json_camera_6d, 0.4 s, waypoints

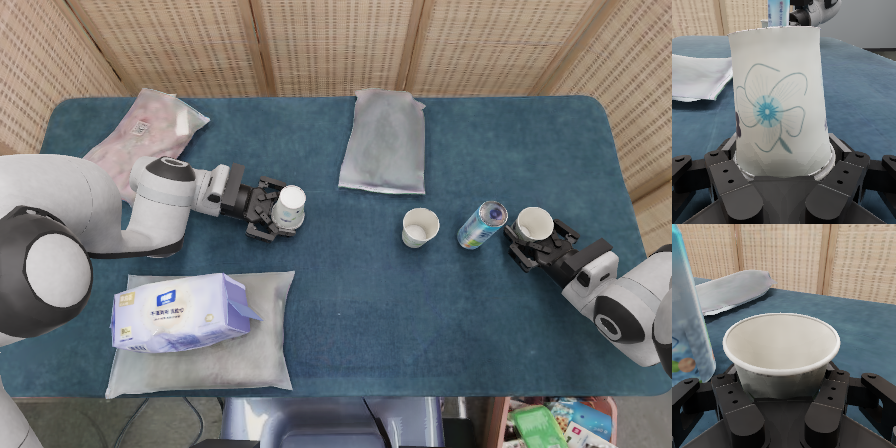R 400 1 877, -47 -68 57, 87 -46 17, 59. L -91 -16 897, 93 26 24, -16 91 -38, 70. Camera 851, 1 -35 -94
{"right": {"position": [0.400, 0.001, 0.877], "rotation": [-0.145, -0.573, -0.807, 0.870, -0.462, 0.171], "gripper": 0.059}, "left": {"position": [-0.091, -0.016, 0.897], "rotation": [0.321, -0.315, -0.893, -0.156, 0.913, -0.378], "gripper": 0.070}}

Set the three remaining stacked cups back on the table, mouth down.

{"right": {"position": [0.403, -0.001, 0.878], "rotation": [-0.137, -0.568, -0.812, 0.872, -0.459, 0.173], "gripper": 0.059}, "left": {"position": [-0.092, -0.018, 0.899], "rotation": [0.331, -0.289, -0.898, -0.154, 0.922, -0.354], "gripper": 0.070}}
